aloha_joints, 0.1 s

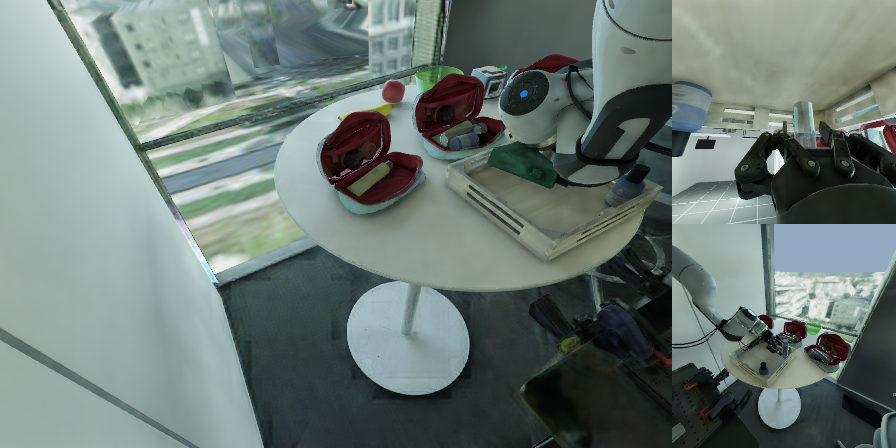R joints 59 54 -60 -133 -29 167 118, 547 -158 55, 20 -74 -64, 96 26 -1, 60. Camera 146 562 500, 67 -26 -70, -43 -90 -8
[1.028, 0.934, -1.043, -2.322, -0.513, 2.915, 2.062, 0.68]

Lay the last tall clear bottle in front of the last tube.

[0.992, 0.974, -1.026, -2.298, -0.510, 2.951, 2.071, 0.68]
